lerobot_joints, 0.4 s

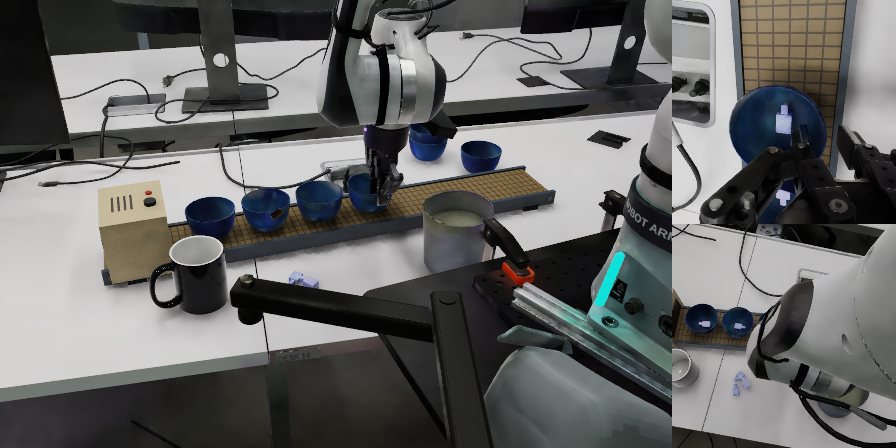R joints 19 46 -3 -126 32 182 -101, 532 90 83, 17 -1 -99, -98 6 -17, 30. Camera -384 528 667, 79 -30 -54, -36 -93 0
{"j1.pos": 19.4, "j2.pos": 46.4, "j3.pos": -3.0, "j4.pos": -125.8, "j5.pos": 32.5, "j6.pos": 182.1, "j7.pos": -100.6, "grip.pos": 35}

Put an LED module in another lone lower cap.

{"j1.pos": 26.7, "j2.pos": 40.9, "j3.pos": -7.7, "j4.pos": -129.6, "j5.pos": 36.5, "j6.pos": 178.4, "j7.pos": -94.3, "grip.pos": 35}
